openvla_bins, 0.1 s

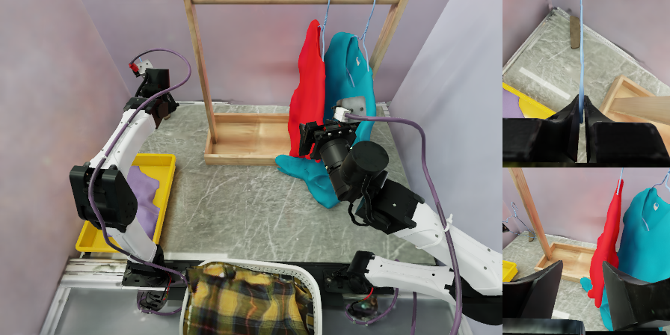R 146 -98 616, -20 -85 50, 98 -17 9, 60. L -286 -207 902, -32 -38 87, 86 -50 10, 4. Camera 884, -2 -56 -83

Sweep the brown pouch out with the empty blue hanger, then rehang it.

128 128 128 128 128 128 182 124 130 126 128 129 131 0
